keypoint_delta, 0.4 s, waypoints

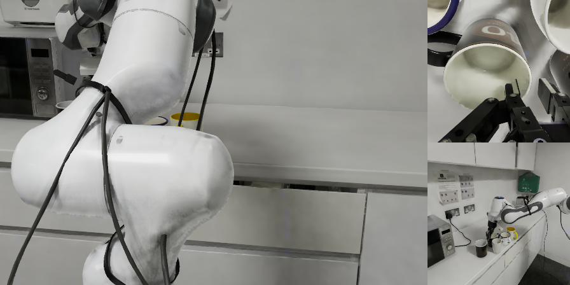R -279 343 1349, -6 97 25, -99 -2 -16, 27. Camera 435, 0 31 95, 100 0 0

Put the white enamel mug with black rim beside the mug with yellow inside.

R516436467524503475510502509
